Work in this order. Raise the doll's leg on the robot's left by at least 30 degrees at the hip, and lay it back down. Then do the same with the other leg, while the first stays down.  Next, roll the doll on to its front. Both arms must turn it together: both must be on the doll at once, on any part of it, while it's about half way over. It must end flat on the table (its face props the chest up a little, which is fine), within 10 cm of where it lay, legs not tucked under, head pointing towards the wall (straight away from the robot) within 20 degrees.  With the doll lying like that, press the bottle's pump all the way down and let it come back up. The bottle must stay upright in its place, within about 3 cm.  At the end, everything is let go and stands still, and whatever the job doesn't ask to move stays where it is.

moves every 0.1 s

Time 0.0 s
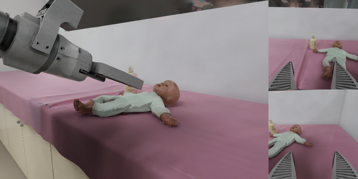C511 R492516368563541566572502431119e366460267 L403508459566536566571500429118e285459344

L505509501500504499460
L510518501499509498460
L517529502499514496465
L522535504499518494491
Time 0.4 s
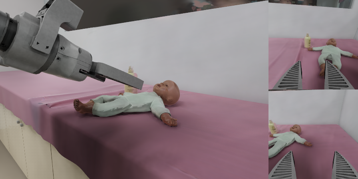C511 R492516368563541566572502431119e366460267 L407518459576534555560496420068e285465351

L524539505500520494495
L524538506500520494500
L524538506500519494500
L523537508500519495500
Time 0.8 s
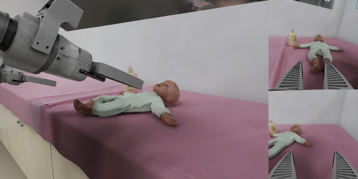C511 R492516368563541566572502431119e366460267 L417534459591529531535491407065e286479371

L523537508500519495500
L524537508500520494500
L520528508500516495500
L515519510500511496500
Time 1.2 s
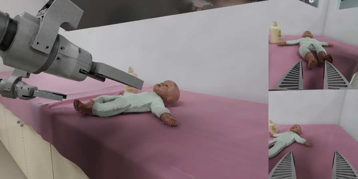C511 R492516368563541566572502431119e366460267 L425549460597523508511488401065e294490391

L509508506500505497500
L504501505
L502497501
L502498499
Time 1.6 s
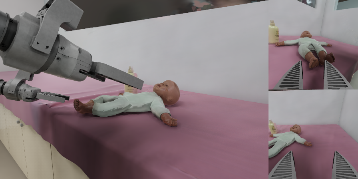C511 R492516368563541566572502431119e366460267 L426550462598522505508488401065e297492396

L501498499
hold
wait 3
L508504500
L517508501500501501500
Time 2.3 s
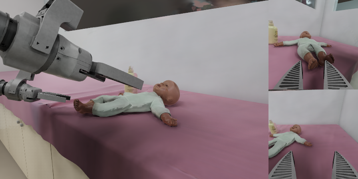C511 R492516368563541566572502431119e366460267 L428550461598521504507488401065e298493397

L524512503
L528513504
L525510504
L521507504
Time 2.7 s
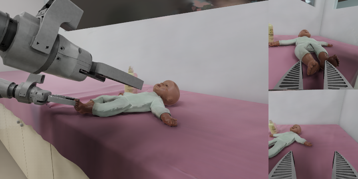C511 R492516368563541566572502431119e366460267 L438553461598521504506488401065e304496400

L515506503
L510505502
L504504501
L501504501
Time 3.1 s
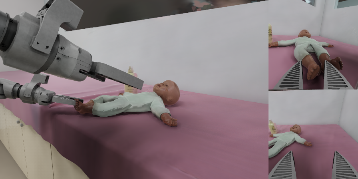C511 R492516368563541566572502431119e366460267 L442554462598521504507488401065e307498401

L500504500
L500505500
L500505500
L500504500
L500502500
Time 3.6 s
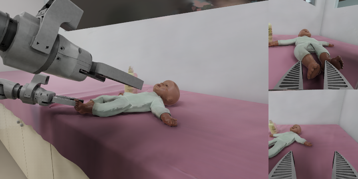C511 R492516368563541566572502431119e366460267 L442555462598522504507488401065e307498401

hold
hold
hold
L500500500500500500460
L500500500500500500460
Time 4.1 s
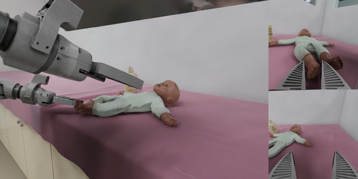C511 R492516368563541566572502431119e366460267 L442555462598522504507488401041e307498401

L500500500500500500460
L500500500500500500466
L500500500500500500467
L500500500500500500467
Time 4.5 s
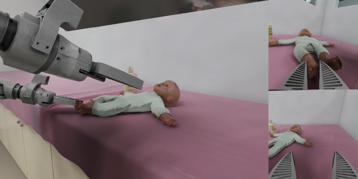C511 R492516368563541566572502431119e366460267 L442555462597522504507488401034e306498401

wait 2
L499493500499500502490
L499486500499500504490
L500473500498500507490
L502466501496500510490
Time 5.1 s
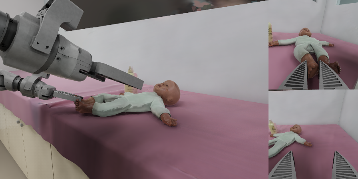C511 R492516368563541566572502431119e366460267 L442549462595530504508486401034e303495401

L505461502496500510490
L508462503496500510490
L511463505496500510490
L514462506496501510490
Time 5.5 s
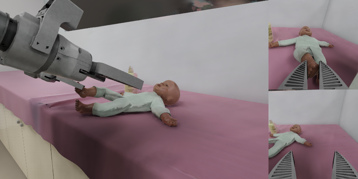C511 R492516368563541566572502431119e366460267 L445536463590544502511480403034e301492408

L514468507498501507490
L513474506499500505490
L508485504
L505492502
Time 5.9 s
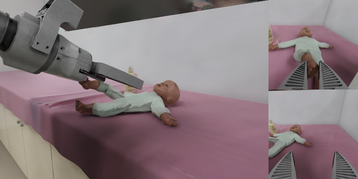C511 R492516368563541566572502431119e366460267 L449529465587550500513479403034e305492416

L502497501
L501498501
L501498501
L501498501
hold
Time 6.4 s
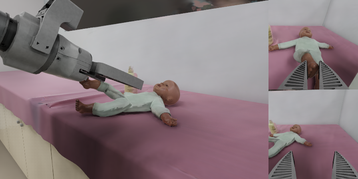C511 R492516368563541566572502431119e366460267 L449528465587550501513479403034e305492416

hold
hold
L496507498501500497490
L491515496502500494490
L485530494503500492490
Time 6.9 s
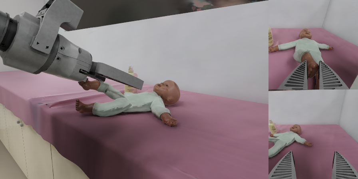C511 R492516368563541566572502431119e366460267 L448531465590544502511481402034e303492412

L483538493504500490490
L484543491504500490490
L487543490503499490490
L495538484503495490490
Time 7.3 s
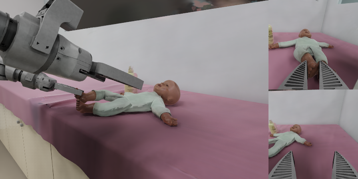C511 R492516368563541566572502431119e366460267 L443545462595530505510486401034e301494400

L501534476503492491490
L507522468502489495490
L511513464501486497490
L514505462500485498490
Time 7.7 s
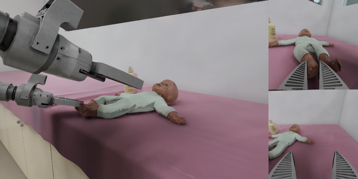C511 R492516368563541566572502431119e366460267 L446553450595523522525489404034e304497383

L515504463500485498490
L517503465500485499490
L519504467500485499490
L517504473499487499490
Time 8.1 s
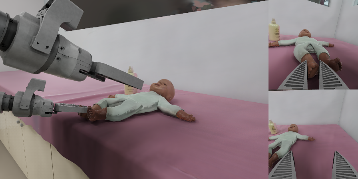C511 R492516368563541566572502431119e366460267 L454554437589522541544489411033e311497365

L515504478499489499490
L511503485500493499490
L508502489500495499490
L504502493e501501502
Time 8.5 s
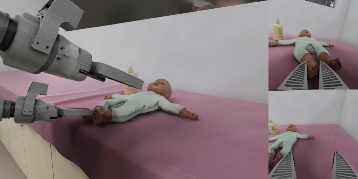C511 R492516368563541566572502431119e366460267 L457555432585520549552488416033e316497359

L502502496e498501505
L500502498
L500502498
L500502498
L500502498
L500502499
L500502499
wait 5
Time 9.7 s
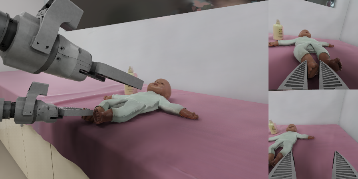C511 R492516368563541566572502431119e366460267 L458555432584520550552488416033e316498360

R493508510503500501460 L500501499500501501533
R487515520506500501460 L500501499500501501533
R480525533510501501470 L488497492500500500530
R475531541512501501500 L476489486500500500507
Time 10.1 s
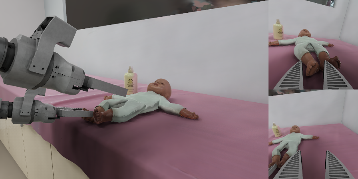C511 R485524378562535570572511431071e366463270 L455554430584521549552488416063e313496359

R473534544513501502500 L465474493501502502500e462475490
R474534545514501502500 L461462503501504505500e454468493
R474533546514501502500e511533521 L467455521502505507500
R474533546514501501500e515536523 L475452532502506508500
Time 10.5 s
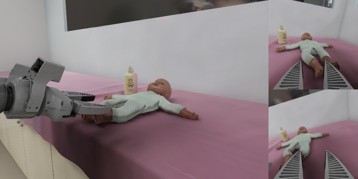C511 R473538395562524575570526434070e368473279 L442540435585526545549493413064e299486357

R473532547514501501500 L481449538503507509500
R486518529509501501500e515525515 L490468522502504505500e487494510
R487518529509501502500 L491467521502504505500
R491512519506500500500e516520509 L493480515501503504500e494499510
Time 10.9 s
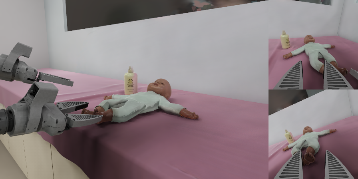C511 R465547408562516577569536437070e373484286 L437527445585533541544499410064e293484362

R490512520506500500500 L495475515502503503500
R491511519506501500500 L493478516501503503500
R493509515504501501500 L496481513502502502500
R499501507e505506504 L501491504
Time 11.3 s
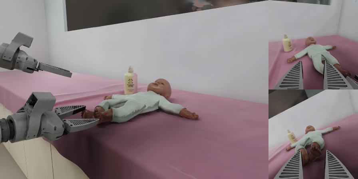C511 R462551413562512577568540439070e377489292 L435521450585535539541502409064e292484365

R501498502e504503498 L501497500
L501498500
L500498500
L500498500
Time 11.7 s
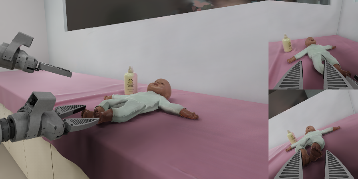C511 R462551414563512577568540439070e377489292 L435520450585535539541502409064e292484366

L500498500
hold
hold
hold
R505504505501500500500
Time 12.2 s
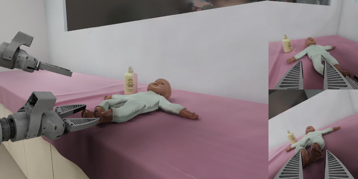C511 R462551414563511577568540439070e378490292 L435520450585535539541502409064e292484366

R510509512502500499500
R516509519
R522509522502500498500
R520505521e520516515
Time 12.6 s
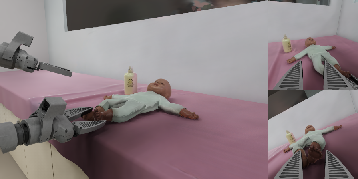C511 R468555420563509577569541440070e383495299 L435520450585535539541502409064e292484366

R517501518e517512509
R511499513
R507502509
R502503505
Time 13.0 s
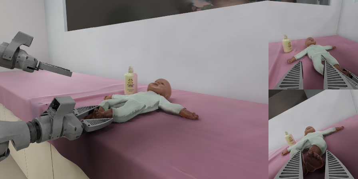C511 R472555425563507577569541440070e388498301 L435520450585535539541502409064e292484366

R500502503
R499502501
R499502501
R499502501
R499502501
hold
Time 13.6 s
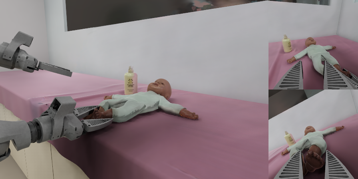C511 R472555425563508577569541440070e388498302 L435520450585535539541502409064e292484366

hold
hold
hold
R500500500499500500460
R500500500499500500460
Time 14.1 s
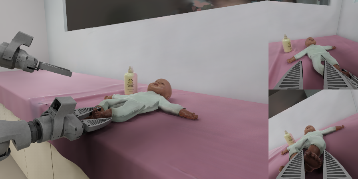C511 R472556425563509577569541440056e388498302 L435520450585535539541502409064e292484366

R500499500500500500460
R500499500500500500460
R500499500500500500460
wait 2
R500493500498500502490
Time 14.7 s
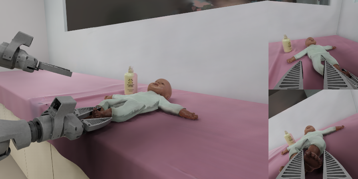C511 R472555425563509577568541439056e387497301 L435520450585535539541502409064e292484366

R500486500495500504490
R501475501492500507490
R501468501489500509490
R503464503488500510490
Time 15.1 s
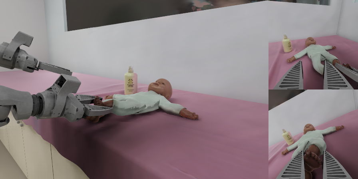C511 R473545427561525575564540434056e381492294 L435520450585535539541502409064e292484366

R505466505488500511490
R503479504493500506490e504502496 Le500500500
R506478507494500506490e509509505
R505487506496499504490e512510504 Le500500500
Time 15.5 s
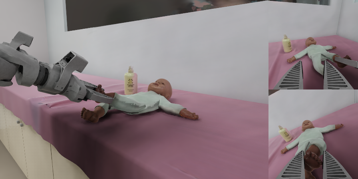C511 R475537428558540571560538430056e380492294 L435520450585535539541502409064e292484366

R508475511495499505490
R507479511493500506490
R508475513495500506490
R505485509498500504490e509508520
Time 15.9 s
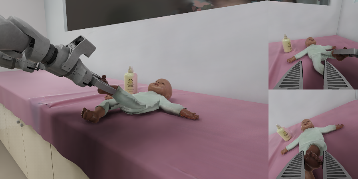C511 R478531431555550567557536426056e382495303 L435520450585535539541502409064e292484366

R502491506e508506506
R501496503
R500498502
R500499502
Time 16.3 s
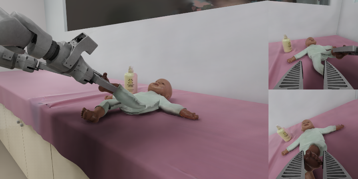C511 R478530432554551567557536426056e383496304 L435520450585535539541502409064e292484366

R499499502
hold
hold
R496507497503500498490
R493515493505500495490
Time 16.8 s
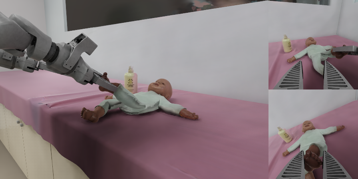C511 R478530432555547569558538428056e384496301 L435520450585535539541502409064e292484366

R488529487507500493490
R486538484508500492490
R487543484508500491490
R491543487508500491490
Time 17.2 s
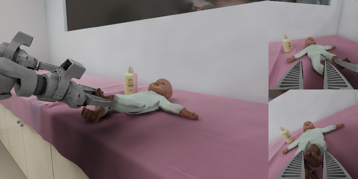C511 R473543428559532574562540433056e384494290 L435520450585535539541502409064e292484366

R495537491507500492490
R498529495506500492490
R501518498505500494490
R501512499503500496490
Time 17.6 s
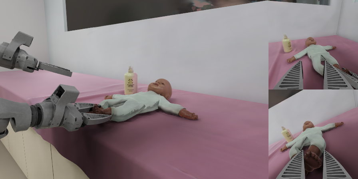C511 R472554426561521576566540436055e387496292 L435520450585535539541502409064e292484366

R501505500
hold
hold
hold
hold
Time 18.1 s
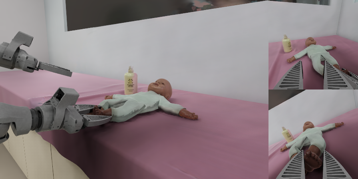C511 R472555426562520576566540437055e388497293 L435520450585535539541502409064e292485366

R500498500497500497490 L508496501501500501535
R499496501495500494490 L516492502503499502535
R497493502491500490490 L527485505507498503520
R495491504488499487490 L533482507509497504500
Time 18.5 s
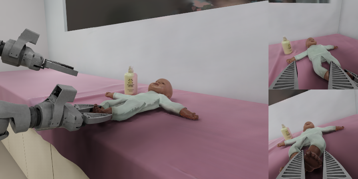C511 R472553426564520574569527433055e387497293 L442518451583536542542509410098e297490371

R494489504487499486490 L536479508509497504500
R493490503487498486490 L536478509509497503500
R494491502488498485490 L536478510510497503500
R495491502488498485490 L537480510510497504500
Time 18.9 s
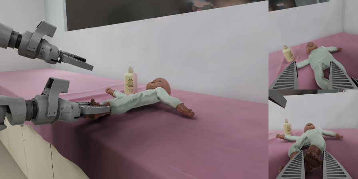C511 R470549428567519572573500432055e387496292 L456511452579536550545523413098e312501383

R496489502487497485490 L538483511510497504500
R496487503487497485490 L539483512510497504500
R496488501488496485490 L539486511510497504500
R497489500488496485490 L540486511510497504500
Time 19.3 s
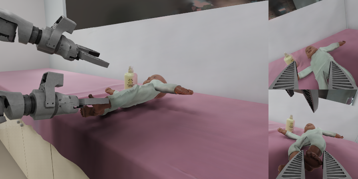C511 R469544429567517572574473438055e387496290 L471507455574534557545537419098e333508395

R498490499488496484490 L540488510510497504500
R498490499489496484490 L541488510510497504500
R500491499489495484490 L541490509510496505500e555498506
R501490499489494484490e505500492 L541491508510496504500e553495500
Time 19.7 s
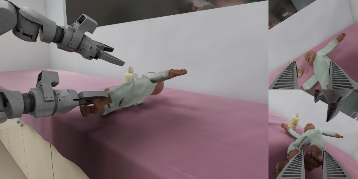C511 R468541429566513574569448449055e390497287 L485504459569531566546551428098e353508401

R501491499490494484490e507501491 L543494503508498504500
R502492497490494484490 L542492506509498504500
R503492497490494483490 L542490507510497504500e546487498
R502490498490493483490 L542491506510497504500e546485494
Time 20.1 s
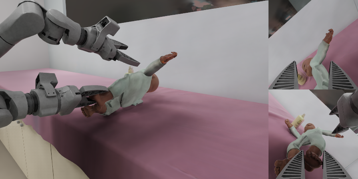C511 R469538428561510578559428463055e394497283 L501503462564527572545563437098e370504401

R502491499493494487490 L536493500507498503500
R503492499495495490490 L528492500506499502500
R502494499497497494490 L516493499503500501500
R502496499499499497490 L507494499
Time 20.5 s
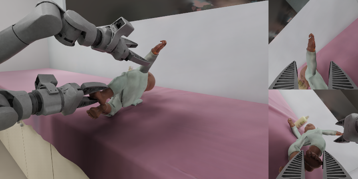C511 R469537428558509581553420471055e398498279 L509501462562524575544568441098e379501401

R501497499 L503496499
R501497500 L502498498
R501498500 L502498498
R501498500 L502498498
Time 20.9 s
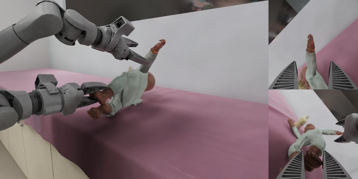C511 R469537428558509581552420471055e398498279 L509501462562524575544568442098e380500401

R501498500 L501499498
R501498500
R501498500
hold
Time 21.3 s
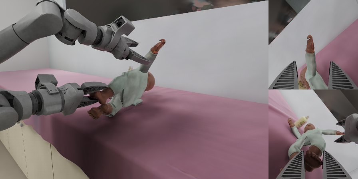C511 R469537428558508581552419472055e398498279 L510501462562524575544568441098e380500401

hold
hold
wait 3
L505502509498499501500
L509503518496498501500
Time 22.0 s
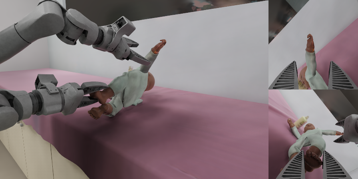C511 R470537428558508581552419471055e398498279 L510501464561526575544568441098e382499401

L514503526494497502500
L518504528492497502500
L521505529494497501500
L522505528496498500500
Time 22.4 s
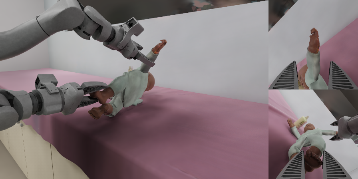C511 R470536428558508581552419471055e398498279 L516505476557534575544564437098e390493406

L520505522
L517503518
L512503512e506491517
L509501508e503492517
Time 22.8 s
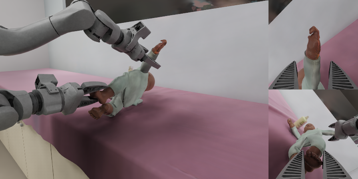C511 R470536428558508581552419471055e398498279 L522507481557535574545563436098e394489410

L502498509
L500499505
hold
hold
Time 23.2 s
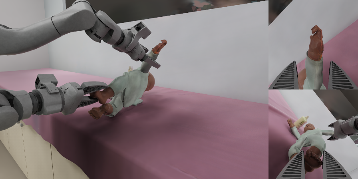C511 R470536428558508581552419471055e398498279 L522507483557535575545563437098e394488412

hold
L501499500500500500460
L501499500500500500460
L501500500500500500460
